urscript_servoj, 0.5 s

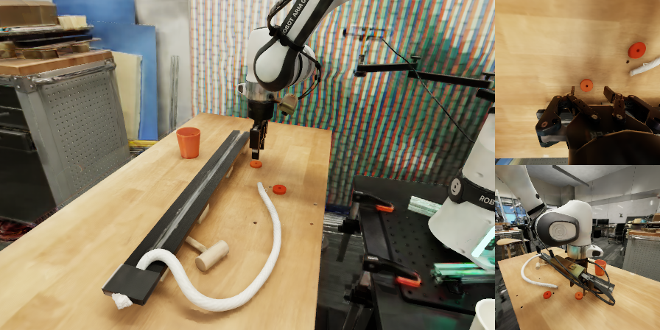R joints -29 24 6 -128 -3 151 -21, 498 -213 48, -1 1 -100, 0 100 1, 68. Camera 357 557 429, 19 -86 -48, -97 -24 4
servoj([-0.5114, 0.4170, 0.1026, -2.2280, -0.0504, 2.6303, -0.3704])
rq_move(46)

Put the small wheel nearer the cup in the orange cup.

servoj([-0.5095, 0.4218, 0.1044, -2.2243, -0.0562, 2.6393, -0.3739])
rq_move(47)
